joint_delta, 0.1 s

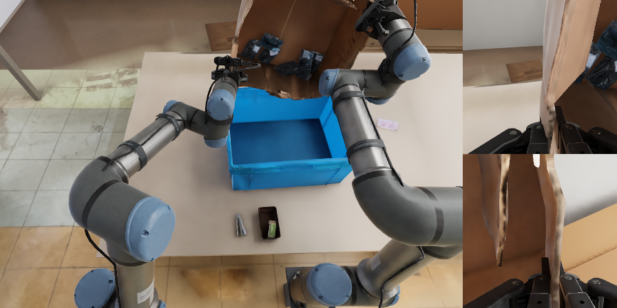R joints -92 -102 -80 4 95 -69, 734 -484 681, 100 5 5, -3 -38 93, 6. L joints -117 -114 -85 -2 107 -8, 703 -67 429, 93 -14 -34, -14 -99 1, 9. Camera -86 -33 1081, 54 -3 -84, -2 -100 2

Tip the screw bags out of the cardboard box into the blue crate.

R496518410714498512494 L499448495703518573491
